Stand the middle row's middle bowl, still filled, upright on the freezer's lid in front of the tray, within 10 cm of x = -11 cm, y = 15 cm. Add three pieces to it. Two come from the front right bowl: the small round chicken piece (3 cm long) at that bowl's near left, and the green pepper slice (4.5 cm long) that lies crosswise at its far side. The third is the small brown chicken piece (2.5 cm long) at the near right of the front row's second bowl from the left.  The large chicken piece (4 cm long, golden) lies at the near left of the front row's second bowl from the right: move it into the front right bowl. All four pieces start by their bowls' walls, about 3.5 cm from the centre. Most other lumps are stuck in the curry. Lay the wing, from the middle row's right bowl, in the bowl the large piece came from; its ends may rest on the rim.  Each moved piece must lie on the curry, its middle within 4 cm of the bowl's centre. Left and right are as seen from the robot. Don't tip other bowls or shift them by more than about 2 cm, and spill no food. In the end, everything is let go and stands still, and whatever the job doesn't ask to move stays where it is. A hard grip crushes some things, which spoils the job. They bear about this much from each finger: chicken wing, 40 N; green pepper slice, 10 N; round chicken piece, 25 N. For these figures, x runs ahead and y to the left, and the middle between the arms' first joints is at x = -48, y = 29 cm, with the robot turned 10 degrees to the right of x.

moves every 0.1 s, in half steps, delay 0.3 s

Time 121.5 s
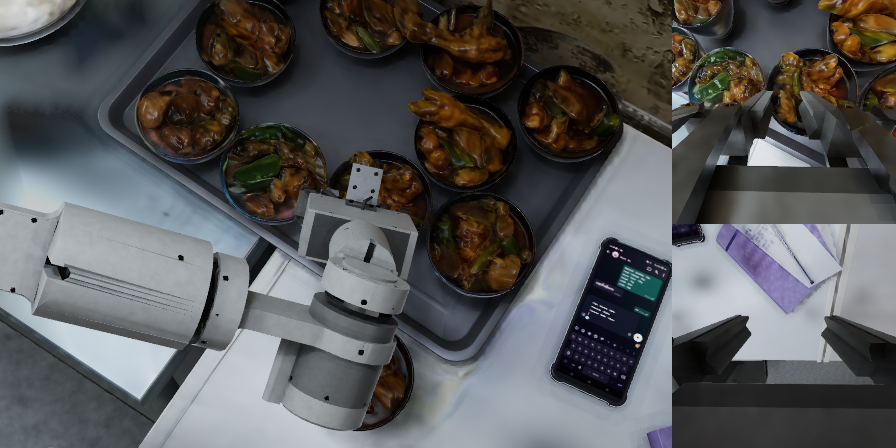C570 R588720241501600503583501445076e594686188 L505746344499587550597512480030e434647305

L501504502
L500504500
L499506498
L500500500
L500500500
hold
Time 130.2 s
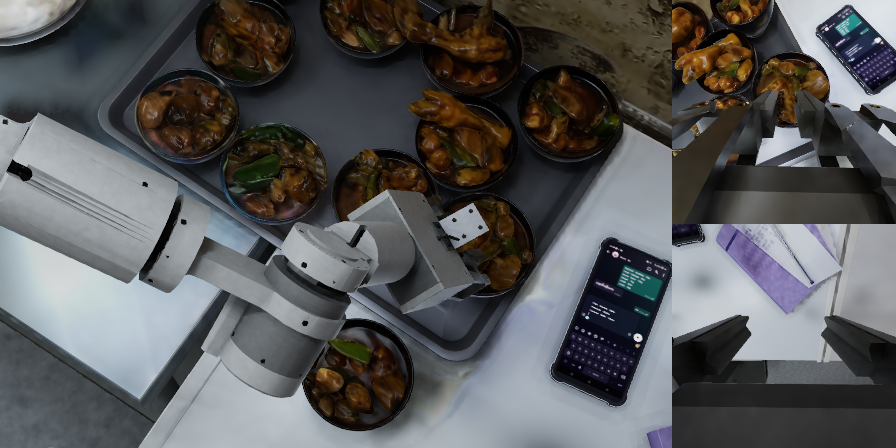C570 R588720241501600503583501445076e594686188 L532743332537587532547511413019e431640322

L500506500
L500504500
L500504500
L500504500
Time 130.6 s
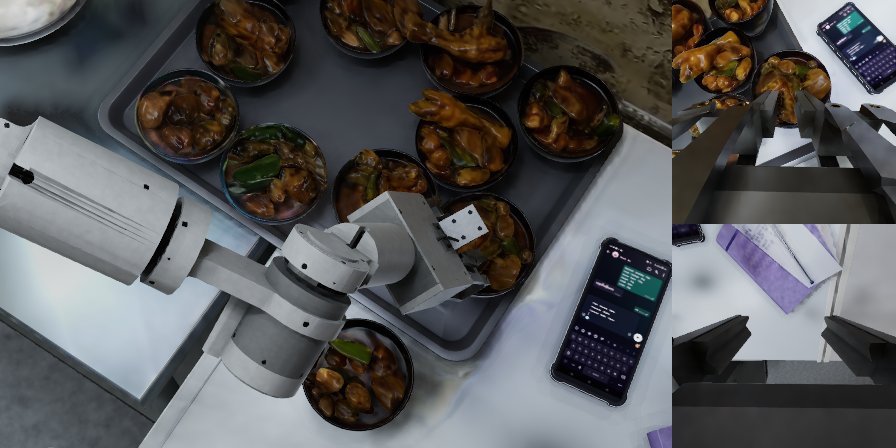C570 R588720241501600503583501445076e594686188 L532744332537587532547511413019e431641321

L500504500
L500500500
L500500500
hold
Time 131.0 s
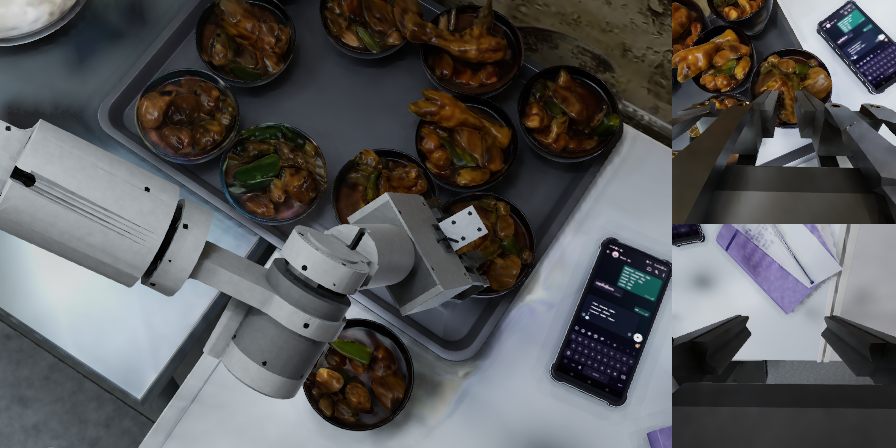C570 R588720241501600503583501445076e594686188 L532745332537587532547511413019e431641321

hold
L500500500500500500509
L500500500500500500509
L500500500500500500507
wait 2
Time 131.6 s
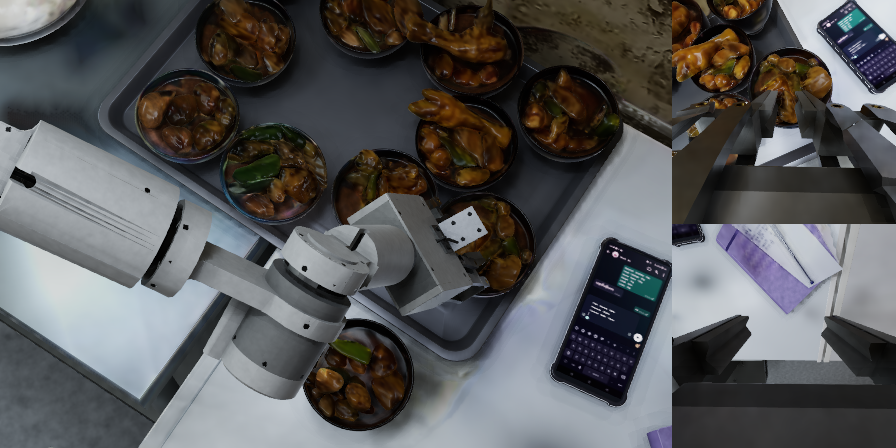C570 R588720241501600503583501445076e594686188 L532745332537587532547511413024e431642321

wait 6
L497474499
L496446501
L495428503500498500540
L492422503500498500540
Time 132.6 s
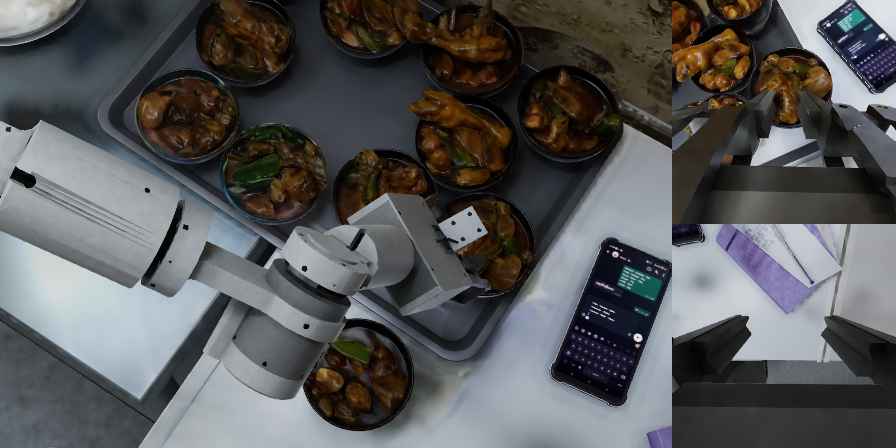C570 R588720241501600503583501445076e594686188 L531744331537587531547512412025e431639322

L498440523501510494538
L503462541502518492519
L501482540502520492508e461500567
L498494533503520491500e458512564
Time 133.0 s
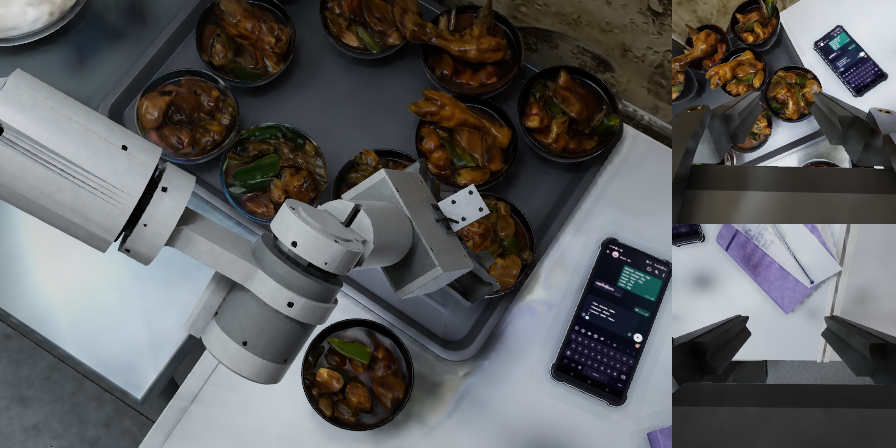C570 R588720241501600503583501445076e594686188 L531728332540587530545510411066e428631329

L495502532503518491500
L496502519501510494500
L499498517499510496500
L501496523501514494500
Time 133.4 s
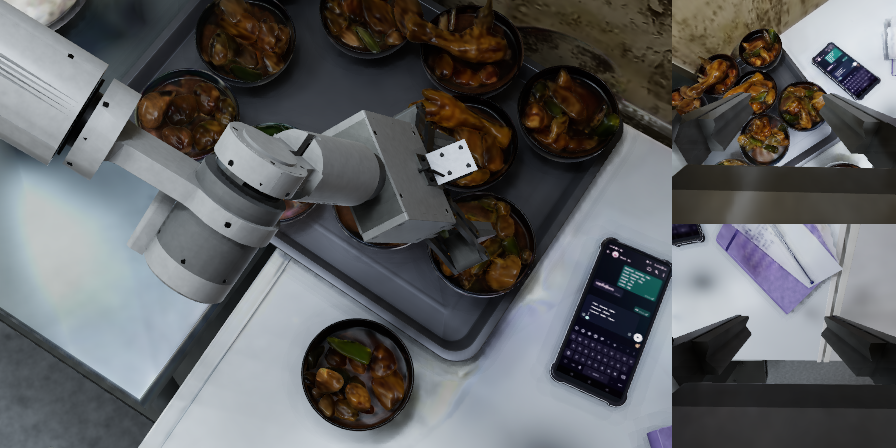C570 R588720241501600503583501445076e594686188 L531726340550583526532510406072e421630342

L498496530503512493500
L498496530503514493500
L499498520499510496500
L499498520499508496500
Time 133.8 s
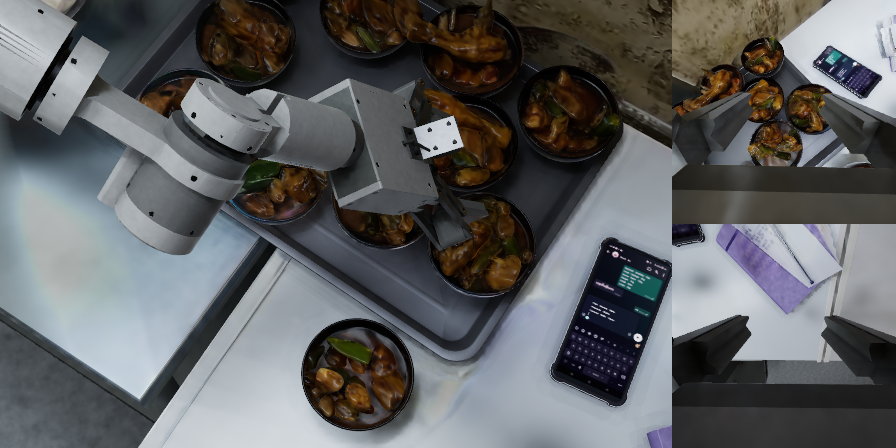C570 R588720241501600503583501445076e594686188 L531725345555580522524510404072e415631349

L499496524501512494500
L500496529503514493500
L498496530503514493500
L499498520501510497500
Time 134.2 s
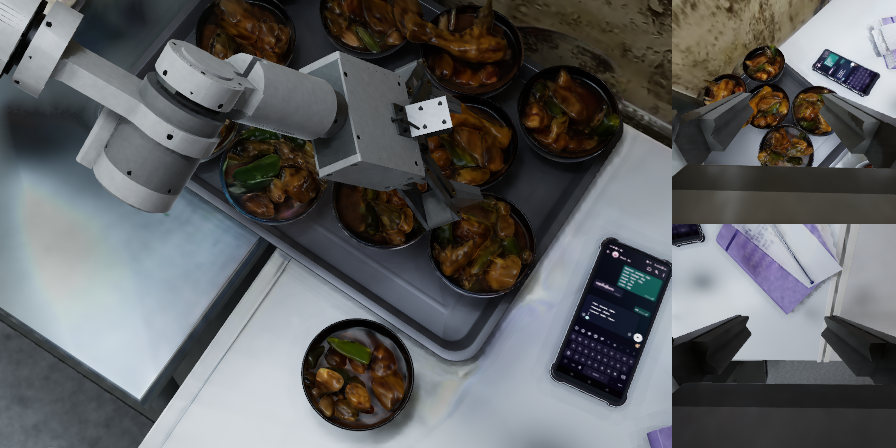C570 R588720241501600503583501445076e594686188 L531724349560578517515510402072e410632354

L499500520501512494500
L501498523501520490500e465516526
L499500524501520490500
L499502527501512494500
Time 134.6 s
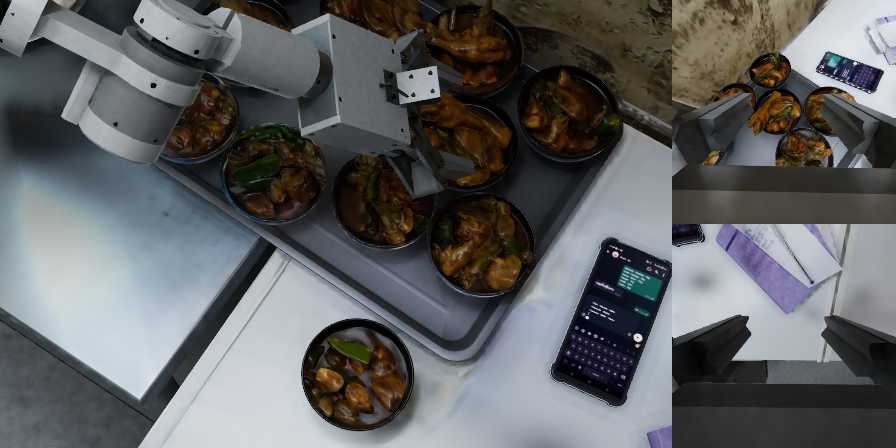C570 R588720241501600503583501445076e594686188 L532723353565575511505510401072e404632359

L500504529501508497500
L501506526499508496500
L501500523499508496500
L499510517
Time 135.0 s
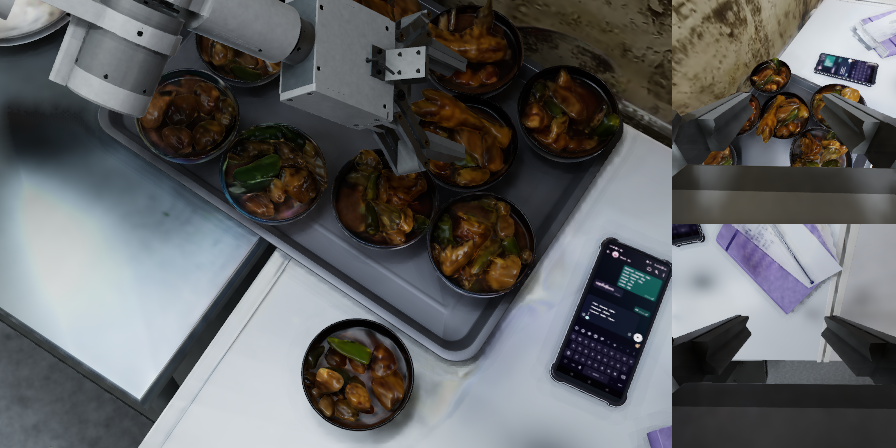C570 R588720241501600503583501445076e594686188 L531725359569572504493512401072e400634362

L499516510
L498516508
L500516507
L500514507
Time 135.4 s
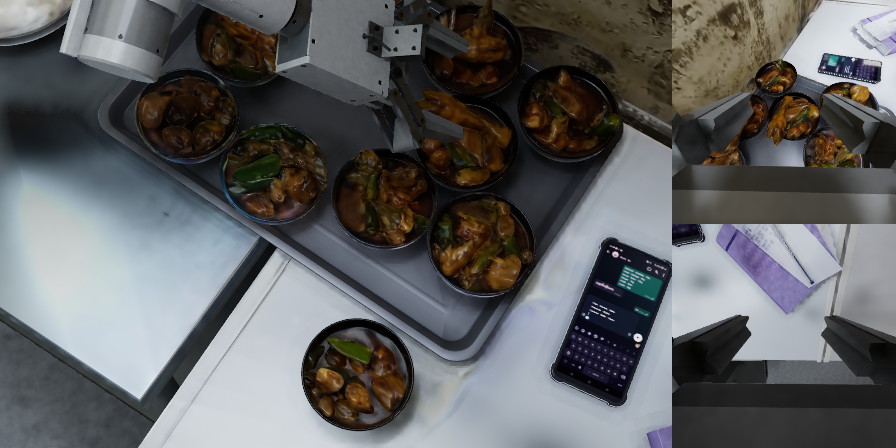C570 R588720241501600503583501445076e594686188 L532726365571570502491512401072e400633362

L499512506
L499512506
L499512506
L499510503
